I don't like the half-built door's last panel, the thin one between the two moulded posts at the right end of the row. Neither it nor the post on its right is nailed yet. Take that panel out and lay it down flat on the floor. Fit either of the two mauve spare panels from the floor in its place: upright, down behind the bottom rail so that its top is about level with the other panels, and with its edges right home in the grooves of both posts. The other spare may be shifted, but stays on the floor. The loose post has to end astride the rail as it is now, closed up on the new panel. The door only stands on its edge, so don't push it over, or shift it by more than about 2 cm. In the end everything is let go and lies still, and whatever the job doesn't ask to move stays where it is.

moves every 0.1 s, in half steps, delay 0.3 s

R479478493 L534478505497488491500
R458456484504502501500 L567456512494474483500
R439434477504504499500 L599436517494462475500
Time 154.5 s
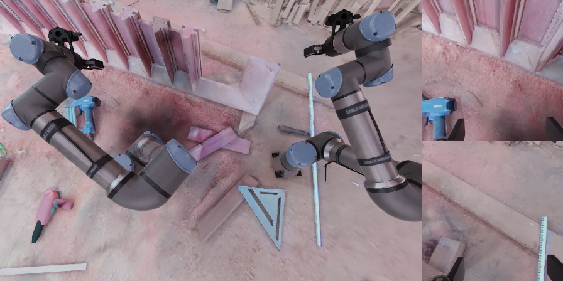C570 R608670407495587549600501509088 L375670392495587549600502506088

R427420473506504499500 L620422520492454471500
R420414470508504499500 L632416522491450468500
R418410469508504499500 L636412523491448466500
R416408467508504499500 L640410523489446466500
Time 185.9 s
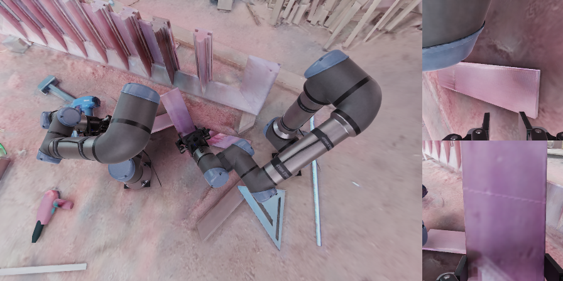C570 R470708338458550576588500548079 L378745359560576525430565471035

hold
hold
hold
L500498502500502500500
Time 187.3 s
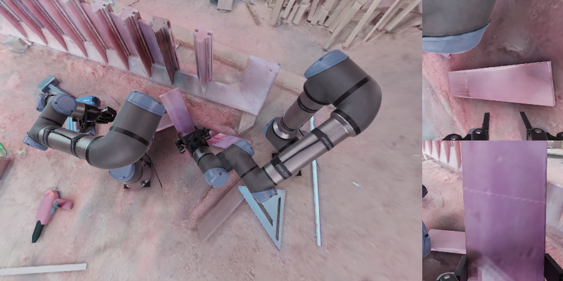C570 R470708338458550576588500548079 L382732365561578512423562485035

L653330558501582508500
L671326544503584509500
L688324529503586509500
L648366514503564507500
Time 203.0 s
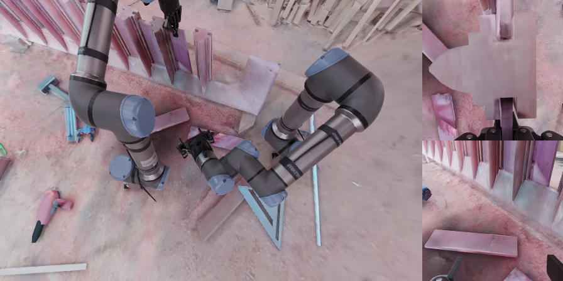C570 R474700331458550576588500548088 L461666431502600498536501593012

L500508500
L500508500
L500508500
L500508500
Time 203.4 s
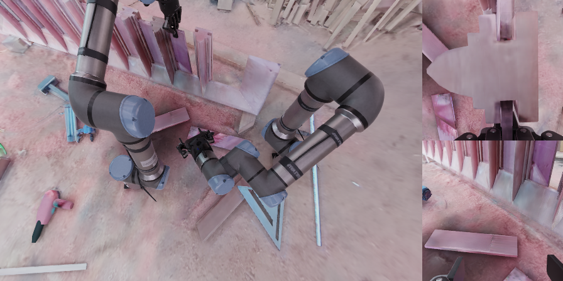C570 R474700331458550576588500548088 L461667431502600498536501593012

L500508500
L500508500
L500500500
hold
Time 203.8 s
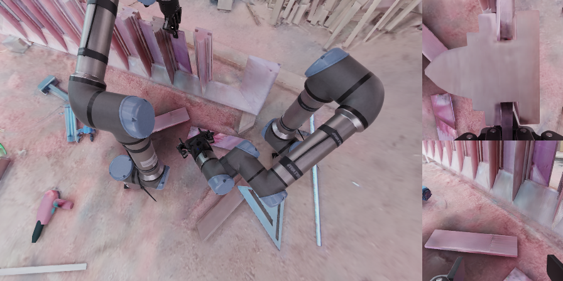C570 R474700331458550576588500548088 L461667431502600498536501593012

hold
hold
hold
hold
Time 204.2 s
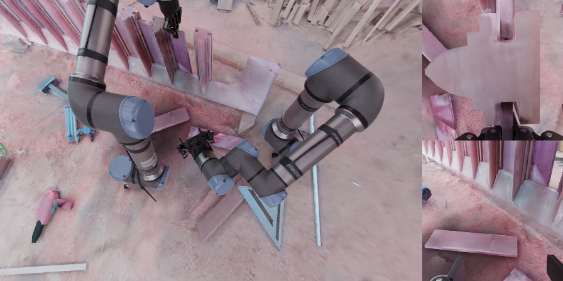C570 R474700331458550576588500548088 L461667431502600498536501593012

hold
hold
hold
R498502516502506500500
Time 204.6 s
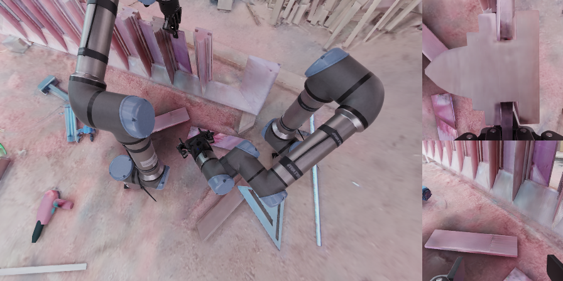C570 R474700331458550576588500548088 L461667431502600498536502593012

R493506558502522500500
R490514620504544501500
R489524691506568501500
R501538759508588501500
R505532719506574501500
R524544755508584501500
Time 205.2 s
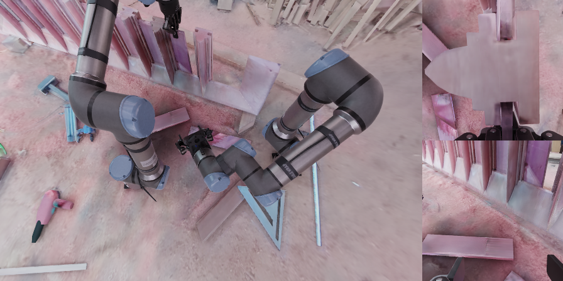C570 R473701337465550579591500541088 L461667431502600498536502593012

R546554772510588500500
R544546719508570499500
R560552730508572499500
R569552711508566499500
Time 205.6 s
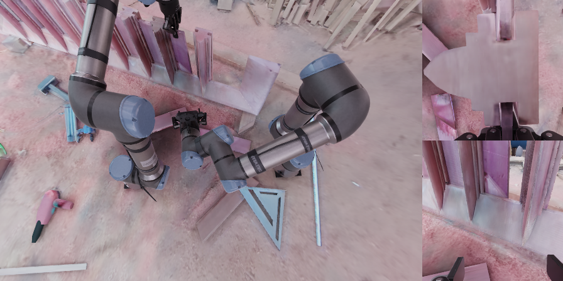C570 R473704362489547587599500513088 L461667431502600498536501593012

R566546678506556499500
R551534627504540499500
R535522578504526499500
R518512541502514500500
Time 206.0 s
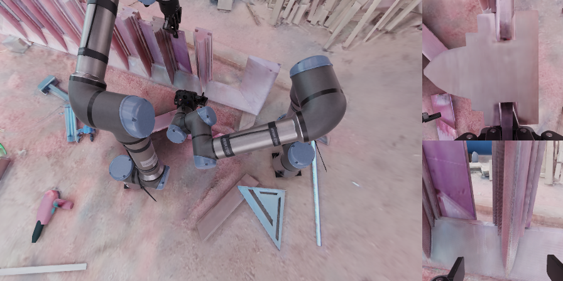C570 R480711393520544588598500478088 L461667431502600498536501593012

R509506520502506500500
R503502509
R501502504
hold
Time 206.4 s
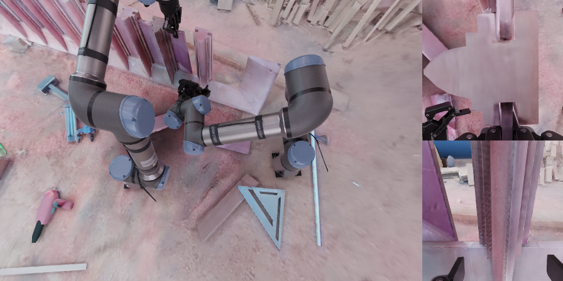C570 R485714405532542585594500465088 L461667431502600498536501593012

hold
hold
hold
R506506517
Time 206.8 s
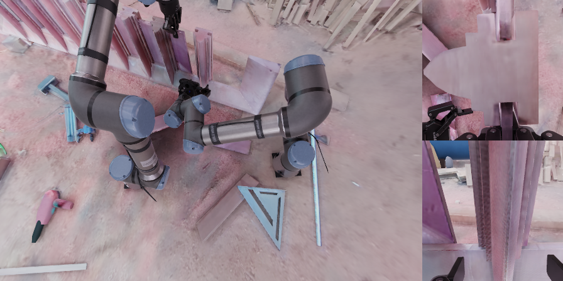C570 R485714406532542585593500464088 L461667431502600498536501593012

R520518554
R539528589
R546530598
R541522579
R528514553
R518506529
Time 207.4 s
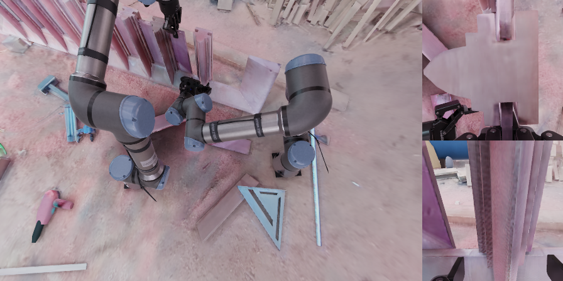C570 R486716410532542585594501465088 L461667431502600498536501593012

R510502514
R505500507
R504500503
hold
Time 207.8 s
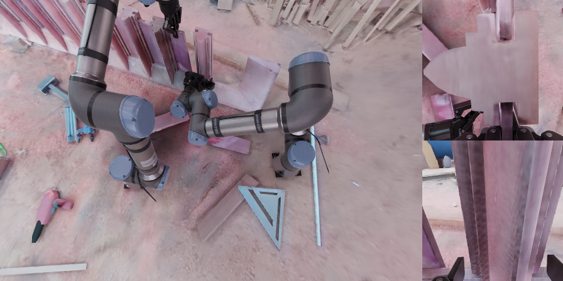C570 R491718419532542585594500465088 L461667431502600498536501593012

hold
R494498501 L500500498502498500490
R487498504 L500498498
R483498506
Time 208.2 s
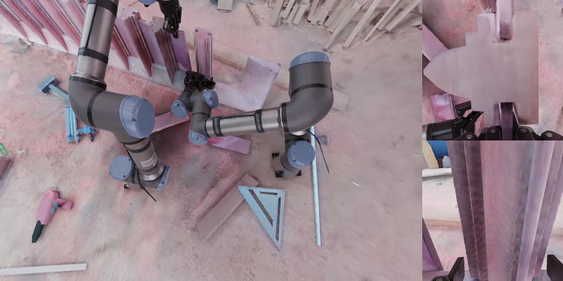C570 R491719420532542585594500465088 L461667431502600498536501593012

R477500507
R474500508
R474500508
R474500508
R472500508
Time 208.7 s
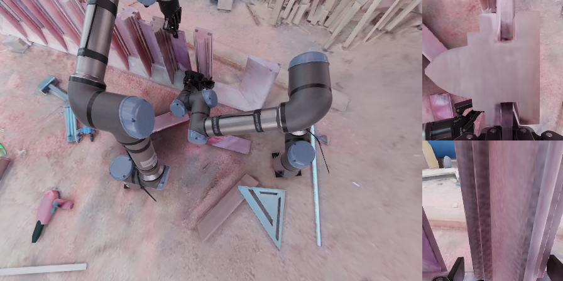C570 R490718420532542585594500465088 L461667431502600499535501594012

R472500508
R472500508
R472500508
R472500510
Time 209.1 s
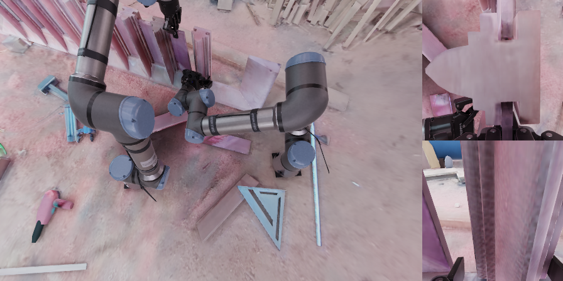C570 R487718421532542585594500465088 L461667431502600499535501594012

R472500510
R472500510
R476500509
R479502507
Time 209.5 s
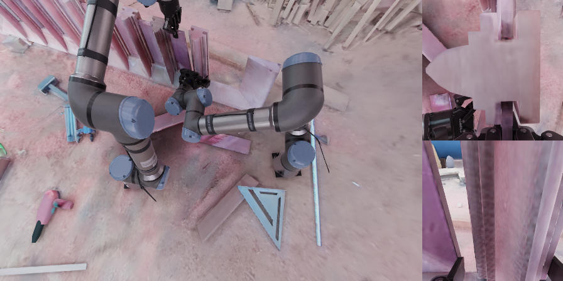C570 R485718422532542585594500465088 L461667431502600499535501594012

R481502505
R483502504
R485502504
R485500504
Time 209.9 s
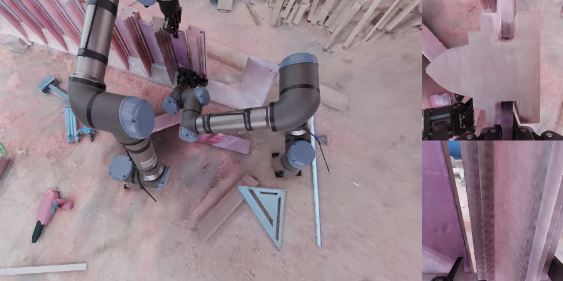C570 R482718424532542585594500465088 L461667431502600499535501594012

R485500504
R485500504
R485500504
R485502504
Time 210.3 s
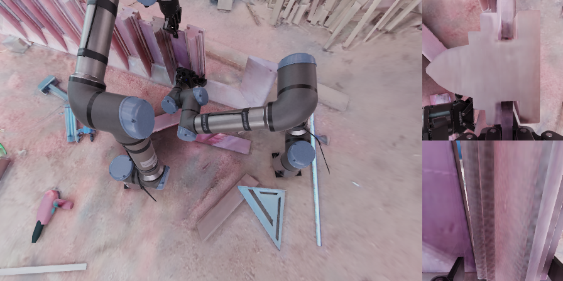C570 R480718424532542585594500465088 L461667431502600499535501594012

R485502504
R485502504
R485502504
R485502504
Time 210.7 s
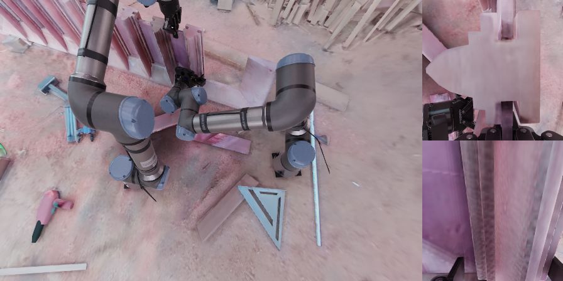C570 R479718425532542585594500465088 L461667431502600499535501594012

R485500504
R485500504
R485500504 L500500500500500500519
R485502504 L500500500500500500519
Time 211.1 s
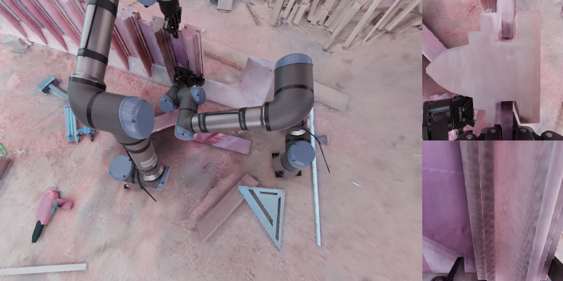C570 R478718425532542585594500465088 L461667431502600499535501594012

R488502502 L500500500500500500519
R488502502 L500500500500500500519
R488502502 L500500502500500500516
R490502502
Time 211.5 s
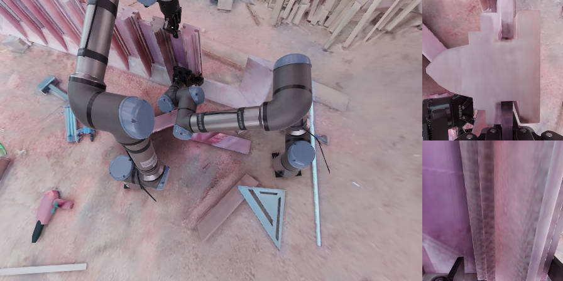C570 R476718426532542585594500465088 L461667431502600499535501594013

R490502502
R490502502
R490500502
R490500502
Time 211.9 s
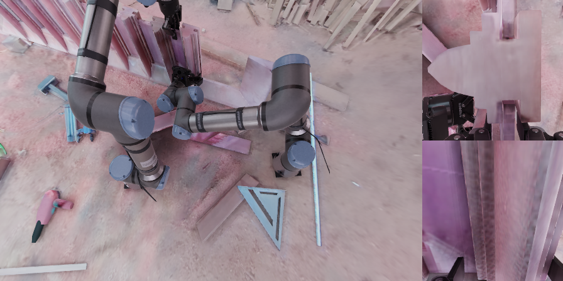C570 R476718426532542585594500465088 L461667431502600499535501594031

R488502502
R488502502
R488502502
R488502502
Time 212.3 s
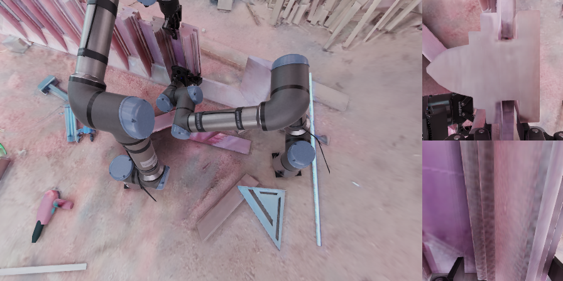C570 R475718426532542585594500465088 L461667431502600499535501594031

R490502502
R490500502
R492500501
R492502501
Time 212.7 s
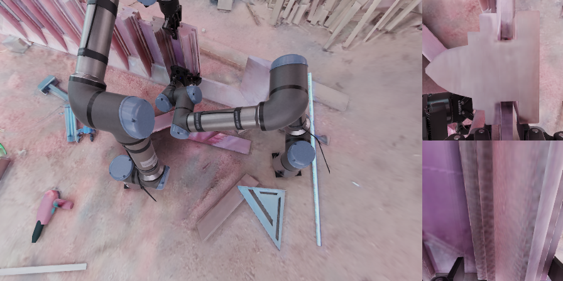C570 R474718427532542585594500465088 L461667431501600499535501594031

R494502499
R494502499
R494502499
R494502499
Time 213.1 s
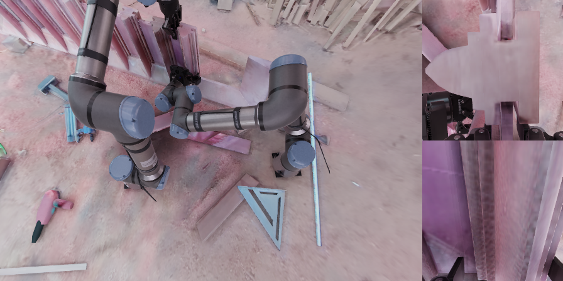C570 R473718427532542585594500465088 L461667431501600499535501594031

R494502499
R494502499
R500500500
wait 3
R504494499 L500490500500500500505
R509488495 L500480500500500500505
R501468478 L502442498500500500505
R494452461 L503406496502500500505
R484436445 L514386476510500498500
R475424436 L525374455519500495500
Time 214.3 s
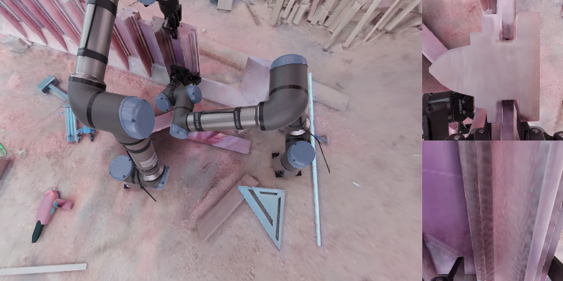C570 R474717427532542585594500465088 L461666431502600499535501594032

R472420429 L534374434526500492500
R471416427 L543374419532500491500
R471416425 L546374410536500489500
R471416425 L549376406536502487500
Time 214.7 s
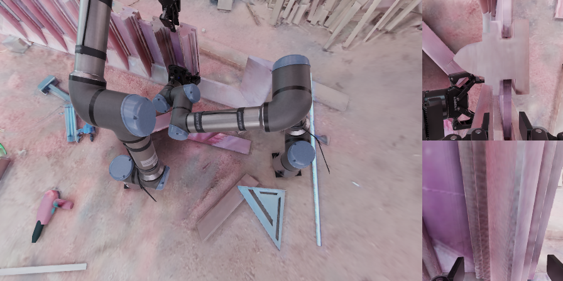C570 R473710422532542585594500465088 L462654429502600502535497594036

R476434442 L537406427528502490500
R484454459 L526436449519500493500
R489474476 L514464472511500496500
R494486487 L508482487506500499500
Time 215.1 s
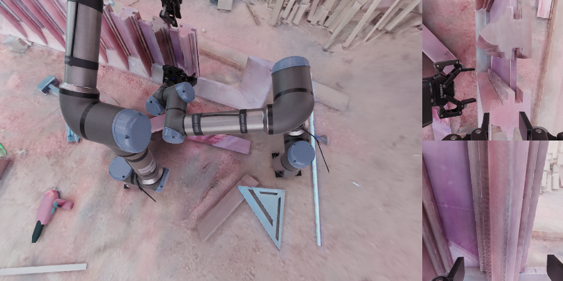C570 R469701413532542585594500465088 L467639418507598516535483592036

R495494493 L503492494
R497496495 L502496498
R499498496
hold
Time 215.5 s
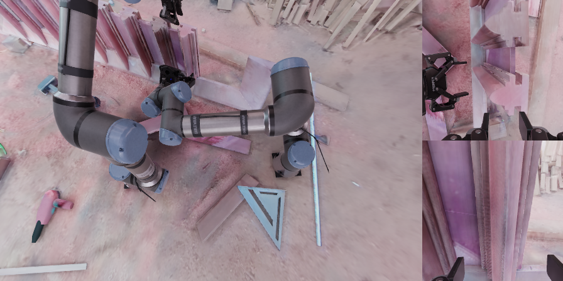C570 R468697410532542585594500465088 L469633414509597522535476591036

hold
hold
hold
hold
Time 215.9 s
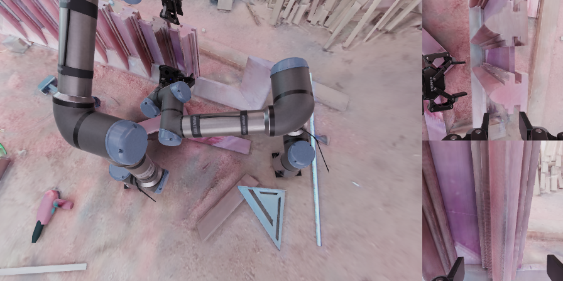C570 R468696409532542585594500465088 L470632414509597523535476590036

hold
hold
hold
hold
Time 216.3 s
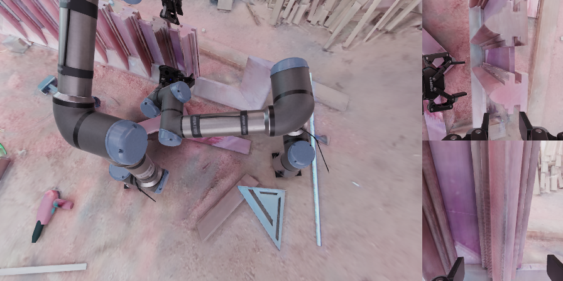C570 R468696409532542585594500465088 L470632414509597523535475590036

hold
hold
hold
hold
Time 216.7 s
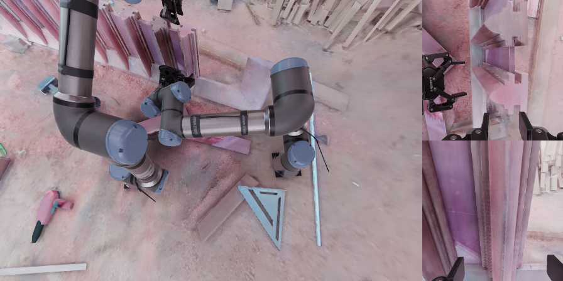C570 R468696409532542585594500465088 L470632414508597523535476591036

hold
hold
hold
hold
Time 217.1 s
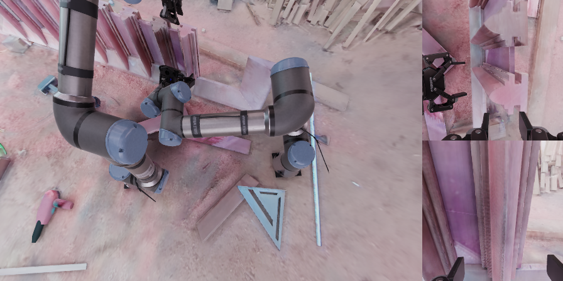C570 R468696409532542585594500465088 L470632414509597523535476591036

done
